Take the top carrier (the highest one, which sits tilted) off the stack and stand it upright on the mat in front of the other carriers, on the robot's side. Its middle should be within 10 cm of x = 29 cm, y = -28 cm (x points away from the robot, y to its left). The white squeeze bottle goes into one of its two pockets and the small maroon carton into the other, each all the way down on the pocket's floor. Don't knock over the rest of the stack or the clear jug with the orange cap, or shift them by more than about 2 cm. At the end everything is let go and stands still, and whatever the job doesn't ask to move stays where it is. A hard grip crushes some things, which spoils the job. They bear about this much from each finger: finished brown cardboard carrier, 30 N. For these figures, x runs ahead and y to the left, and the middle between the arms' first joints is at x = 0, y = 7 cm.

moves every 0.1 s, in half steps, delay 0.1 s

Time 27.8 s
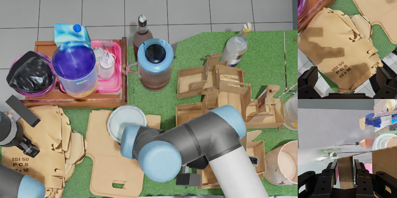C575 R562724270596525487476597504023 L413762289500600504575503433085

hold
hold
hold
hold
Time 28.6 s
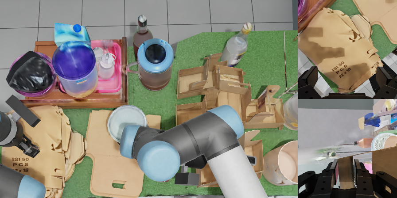C575 R561732273596525487476597504023 L413762289500600504575503433085

R492672532
R497682520
R505678506
R509658496
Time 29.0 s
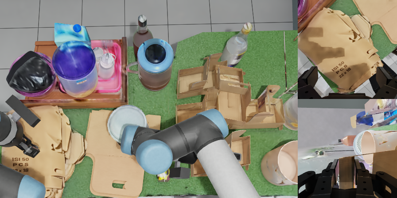C575 R560763277596525487475597505023 L413762289500600504575503433085

R511626489
R510580490
R506536495
R503510500
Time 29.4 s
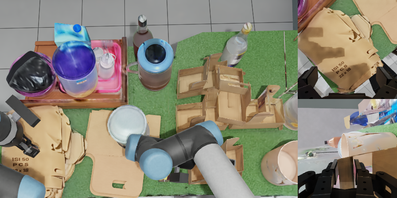C575 R561780275596525487476597504023 L413762289500600504575503433085

hold
hold
hold
hold
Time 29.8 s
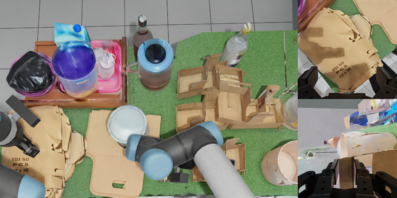C575 R561780275596525487476597504023 L413762289500600504575503433085

hold
hold
hold
hold
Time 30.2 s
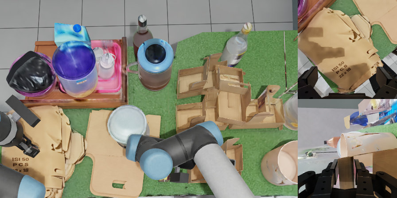C575 R561780275596525487476597504023 L413762289500600504575503433085

hold
hold
hold
hold
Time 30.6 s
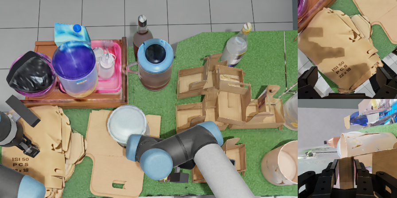C575 R561780275596525487476597504023 L413762289500600504575503433085

hold
hold
hold
hold
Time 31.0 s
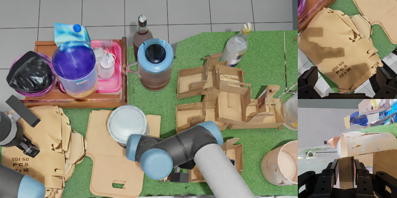C575 R561780275596525487476597504023 L413762289500600504575503433085

hold
hold
hold
hold
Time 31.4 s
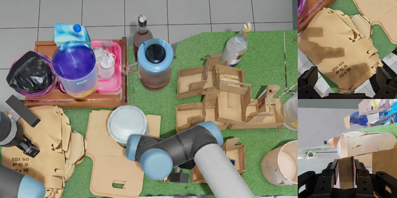C575 R561780275596525487476597504023 L413762289500600504575503433085

hold
hold
hold
hold
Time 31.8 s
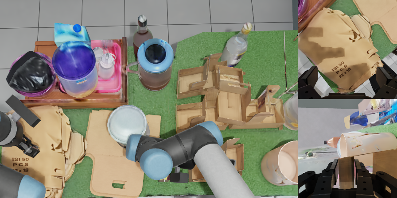C575 R561780275596525487476597504023 L413762289500600504575503433085

hold
hold
hold
hold
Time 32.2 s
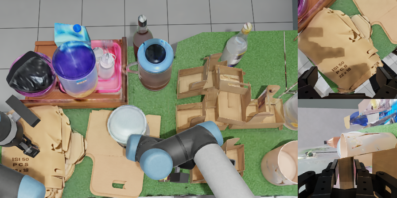C575 R561780275596525487476597504023 L413762289500600504575503433085

hold
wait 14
R500508500
R500516500
R500516500499500498509
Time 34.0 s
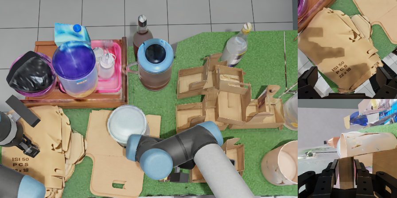C575 R561782275596525487476597504023 L413762289500600504575503433085

R500512500499500498509
R497504500500500500517
R494500499500500500508
R484496502500500500508
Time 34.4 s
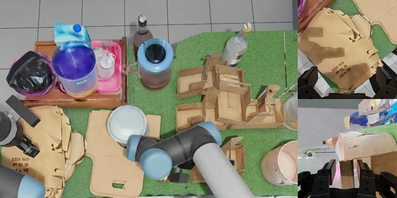C575 R561783275596524487476597503040 L413762289500600504575503433085

R474492505
R466490506
R465490504
R465490504
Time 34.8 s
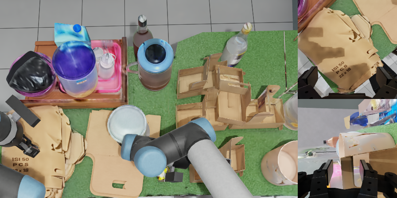C575 R556782275596524487476597503040 L413762289500600504575503433085

R478494504
R472470506
R462446509502502503500
R447420523507512512536
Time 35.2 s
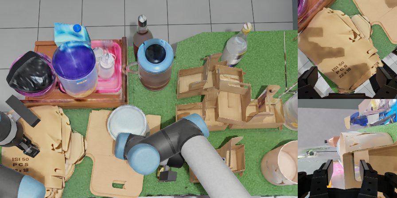C575 R551777277596524487476597503040 L413762289500600504575503433085

R450416533511522521536
R454416542515530526536
R460420543516532528523
R461422545516532528511
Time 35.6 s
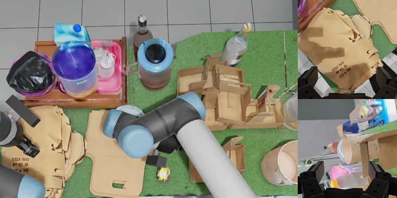C575 R543763283589539474464592516076 L413762289500600504575503433085

R461424545516530528500
R460424543516530528500
R460424543516532528500
R461424545516532528500
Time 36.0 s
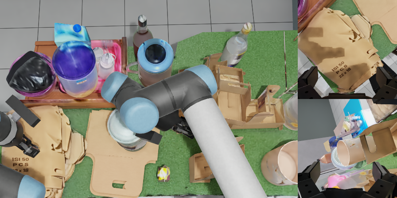C575 R536749291574556463453582533076 L413762289500600504575503433085

R460424546516532528500
R460424546516532528500
R460424546516532528500
R466432541515528523500
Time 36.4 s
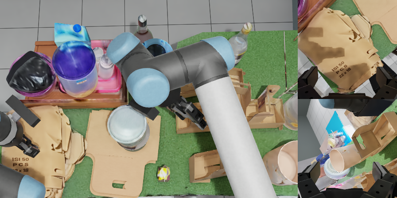C575 R529735300555572457449569550076 L413762289500600504575503433085

R470440536513524520500
R482466519507514512500
R492486509502506506500
hold
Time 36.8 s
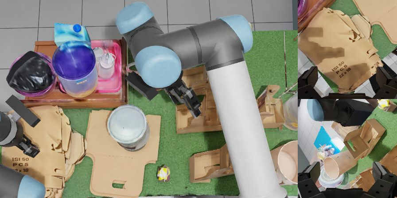C575 R525728304543578455448562559076 L413762289500600504575503433085

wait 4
R497502502503502500500
R487514510505506504500
R474532522512514509500
R461550538515522513500
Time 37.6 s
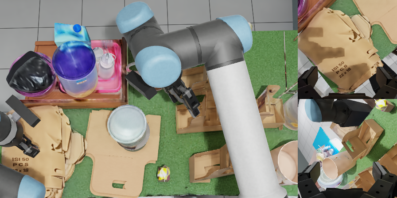C575 R523730306540581457449559563076 L413762289500600504575503433085

R450566550519528518500
R439576562521532521500
R431584571524536525500
R425588580525540526500
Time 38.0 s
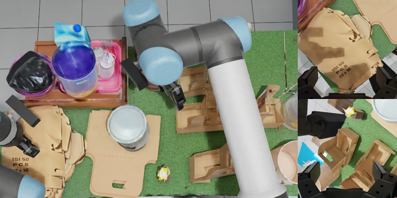C575 R513743317521590462456543579076 L413762289500600504575503433085

R423588587525542529500
R419584592523542533500
R420578594522542536500
R422570592522540539500
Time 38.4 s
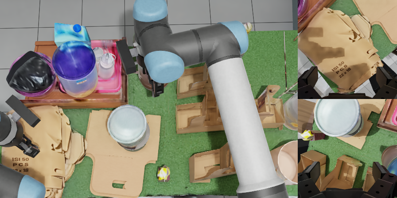C575 R499757333493597475473522594076 L413762289500600504575503433085

R427560589521538537500
R432548582519534538500
R440538573515532536500
R447530563514528535500
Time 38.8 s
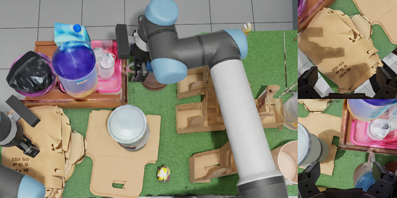C575 R486766348466594492491505600076 L413762289500600504575503433085

R455524552512522531500
R464516542509518528500
R472512532507514525500
R481508522503510518500
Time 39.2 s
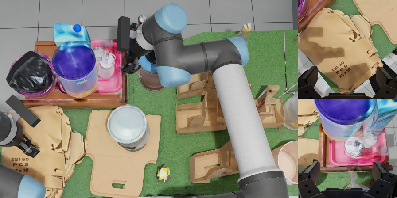C575 R479769357449586504504498600076 L413762289500600504575503433085

R489508511503506510500
R495506504
R497506500
hold
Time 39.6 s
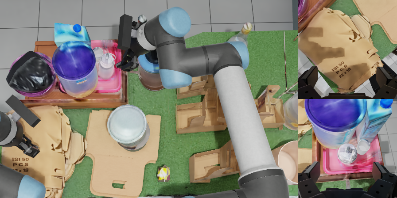C575 R478769359446584506507497600076 L413762289500600504575503433085

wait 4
R473544508497500500500
R424626516496500501500
R405662515493500500500
R438610505
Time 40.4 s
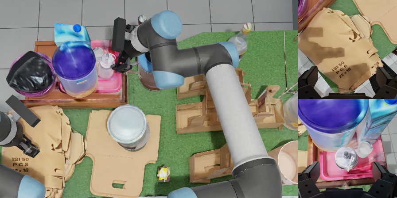C575 R467787361445584504507499600076 L413762289500600504575503433085

R482534499
hold
hold
hold
R500502500502500499460
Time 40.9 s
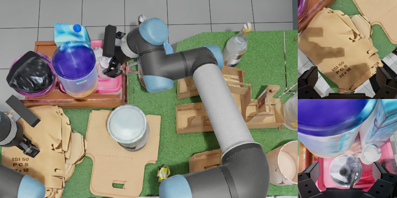C575 R465791361445584503507500600076 L413762289500600504575503433085

R497504500502500499460
R497502500500500500460
R497498500500500500460
R500496500500500500460
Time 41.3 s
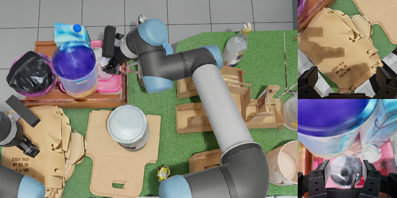C575 R465791360446584504507500600047 L413762289500600504575503433085

R500496500500500500460
R501468494500500500460
R501438492
R507408470
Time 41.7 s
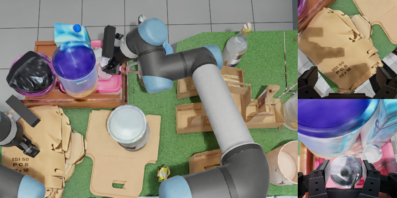C575 R465788359446584503507501600046 L413762289500600504575503433085

R511398449
R517402424
R522412413
R530420407
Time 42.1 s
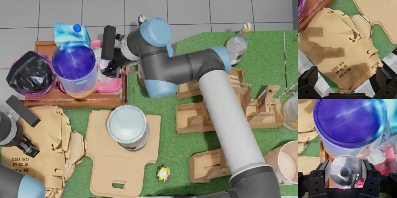C575 R468772348446584503507500600046 L413762289500600504575503433085

R535422408
R548424415
R558426418
R568426425
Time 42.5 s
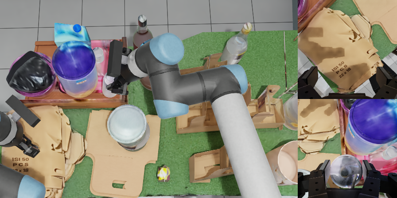C575 R476759332446584503507500600046 L413762289500600504575503433085

R573428427
R576430432
R578430430
R576430432
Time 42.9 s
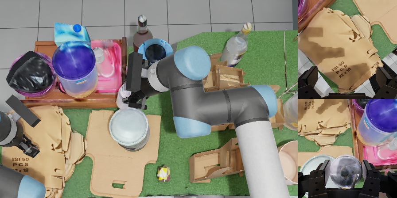C575 R489746319446584503507500600046 L413762289500600504575503433085

R575430430
R567440439
R560446447501502502490
R534466472
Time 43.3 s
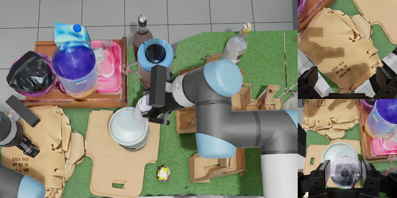C575 R501736307446584503507501600046 L413762289500600504575503433085

R513480487
R498494501
R500494500
R500494500
R500494500
hold
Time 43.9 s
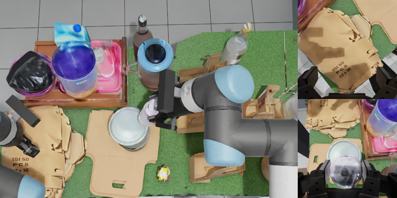C575 R503734306446584504508500600046 L413762289500600504575503433085

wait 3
R510500503
R536504505500500497490
R574510508501502494490
R612516505501502492490
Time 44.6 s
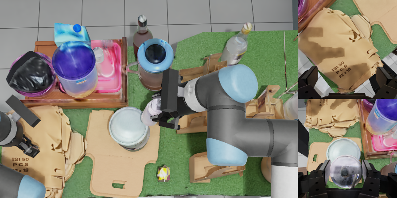C575 R509734307447584504508500600046 L413762289500600504575503433085

R642520497501504492490
R659524484500502493490
R667524468498502494490
R665524452
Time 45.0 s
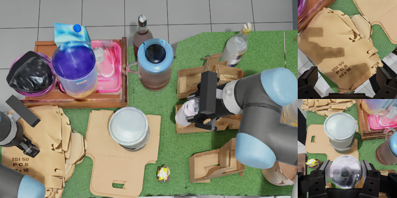C575 R536738305451587506509499600046 L413762289500600504575503433085

R656522434
R637520423496500501490
R617514416496500505490
R594510418498500507490
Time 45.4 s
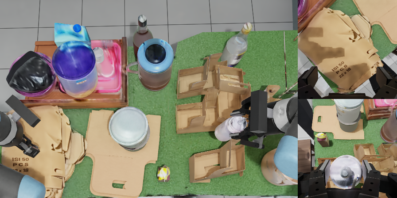C575 R562741292451587504510500600046 L413762289500600504575503433085

R572508423502498509490
R550506434500498507490
R534506449500498507490
R518504468
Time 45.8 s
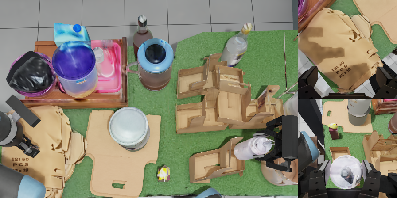C575 R573741280447585505509500600046 L413762289500600504575503433085

R508504484
R501502494
R499504498
R499504498
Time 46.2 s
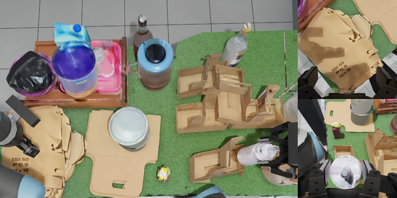C575 R574742278446584505509500600046 L413762289500600504575503433085

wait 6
R502514503
R510554510
R519608518
R519656521
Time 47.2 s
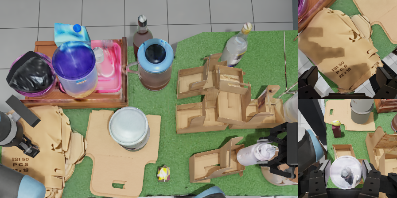C575 R575750280446584505509500600046 L413762289500600504575503433085

R509682518
R494690509
R481678502
R476644495
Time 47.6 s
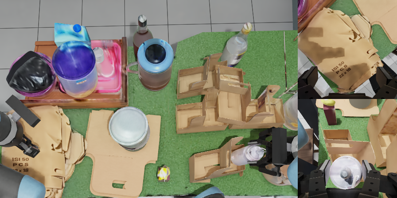C575 R576783282446584505509500600046 L413762289500600504575503433085

R481594495
R490542497
R497510500
hold
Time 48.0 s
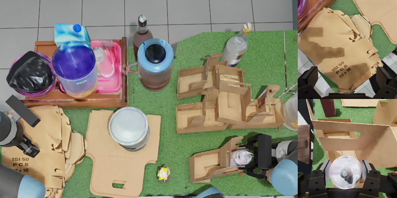C575 R573795281446584504509500600046 L413762289500600504575503433085

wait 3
R503510500501502502490
R505522496
R505532494
R504534492
R504534492500502500490
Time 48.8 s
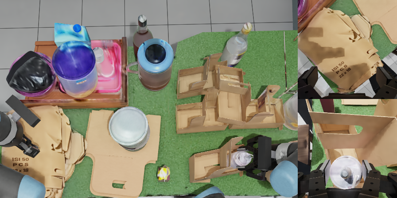C575 R574799280445584505509500600046 L413762289500600504575503433085

R502526493
R502518496
R500512497
R500508497500500500516
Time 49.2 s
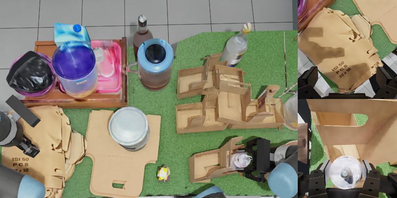C575 R574803279446584506510499599046 L413762289500600504575503433085

R500504497500500500516
R500502500500500500516
R500502500500500500512
hold
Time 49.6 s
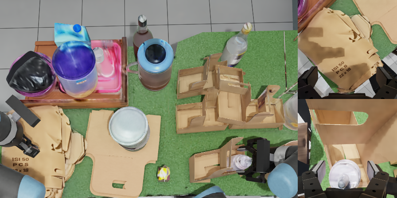C575 R574803279446584506510499599062 L413762289500600504575503433085

hold
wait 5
R516476498
R532450496
R554418494
